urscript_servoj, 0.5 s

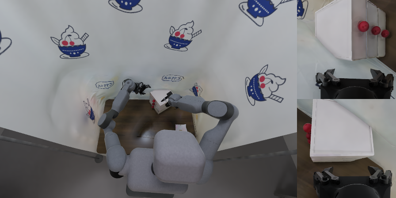R joints 67 72 -120 101 138 -30 23, 566 -139 255, 41 -5 -91, 56 -78 30, 89. L joints 0 -62 20 -61 31 -36 57, 697 88 228, 32 -57 -76, -44 61 -65, 89. Camera -10 60 1362, 47 2 -88, 6 -100 2
servoj([1.1766, 1.2586, -2.1016, 1.7606, 2.4033, -0.5194, 0.4097]) # right
rq_move(0) # right
servoj([0.0066, -1.0842, 0.3532, -1.0575, 0.5379, -0.6200, 0.9950]) # left
rq_move(0) # left

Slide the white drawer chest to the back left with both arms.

servoj([1.0203, 1.2942, -2.1193, 1.6904, 2.3528, -0.4159, 0.4200]) # right
servoj([-0.0118, -1.1966, 0.3799, -0.8603, 0.5996, -0.6933, 0.8982]) # left
